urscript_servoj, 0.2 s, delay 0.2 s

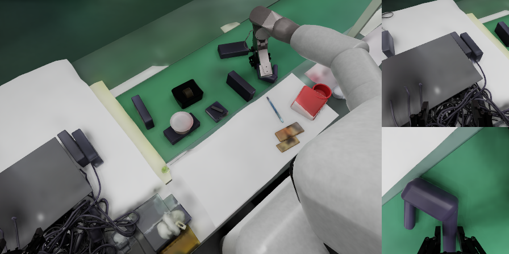R joints 75 42 -99 -32 -34 -55 57, 495 -535 25, -4 -27 -96, 61 76 -24, 27. L joints 31 44 -58 -120 -19 54 -64, 365 448 262, 75 -28 -60, -38 -93 -3, 70. Camera 112 167 841, 36 -29 -89, -63 -78 0
servoj([1.3127, 0.7386, -1.7288, -0.5567, -0.5950, -0.9613, 0.9974]) # right
rq_move(156) # right
servoj([0.5336, 0.7623, -1.0101, -2.0930, -0.3375, 0.9500, -1.1102]) # left
rq_move(0) # left

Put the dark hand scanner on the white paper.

servoj([1.4303, 0.8590, -1.7622, -0.8108, -0.3577, -0.8422, 1.2686]) # right
rq_move(255) # right
